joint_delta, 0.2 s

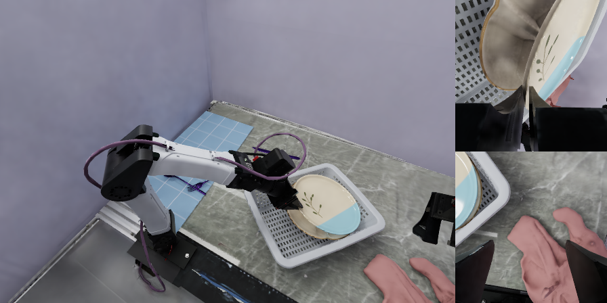R joints -9 64 70 -57 -12 -15, 267 -319 233, 65 11 -76, 18 -98 1, 86. L joints -47 86 55 -15 0 -91, 254 -23 132, 47 -52 -72, 50 -51 70, 5. Camera -120 6 703, 60 33 -73, 48 -88 -1

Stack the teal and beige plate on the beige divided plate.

R500500500500500500501 L504515468557501497495
